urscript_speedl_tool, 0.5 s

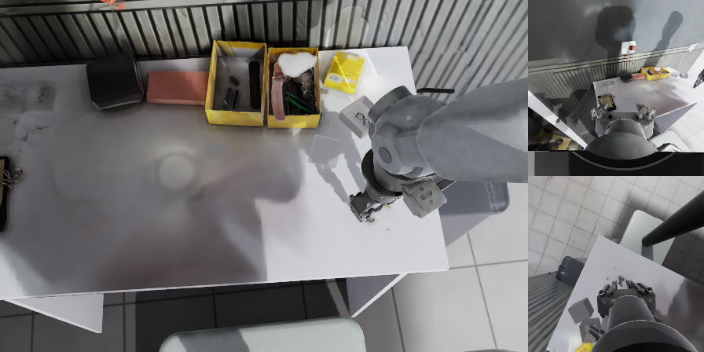R 177 896 284, 0 100 1, -83 0 -55, 30. L -459 715 143, 25 58 77, 96 -2 -29, 89. Camera 915, 0 93 37, 100 0 0

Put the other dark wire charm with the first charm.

speedl(in_tool([0.001, 0.001, 0.014, 0.00, 0.00, 0.00]), a=5) # right
rq_move(168) # right
speedl(in_tool([0.000, 0.000, 0.000, 0.00, 0.00, 0.00]), a=5) # left
rq_move(0) # left
